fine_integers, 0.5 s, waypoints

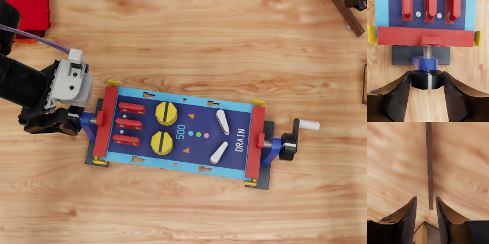R 556 -318 93, 46 19 -87, 46 -89 4, 28. L 317 183 110, -19 -68 -70, -98 13 13, 46. Camera 148 -1 755, 24 0 -97, 0 -100 0
55577,-31779,9316,-28791,-7121,-7727,2801,31698,18303,10976,16444,-17739,5326,4627

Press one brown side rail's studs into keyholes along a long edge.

56402,-32065,7116,-28307,-7397,-7683,2894,31698,18303,10975,16444,-17738,5336,28
